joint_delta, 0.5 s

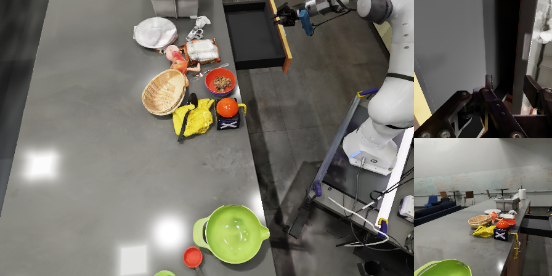R joints -42 43 -4 -96 85 126 -45, 620 -415 40, 79 31 -53, 46 28 84, 39. Camera 281 767 1033, 24 -38 -89, -85 -53 0

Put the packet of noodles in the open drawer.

R571446516459463551578499
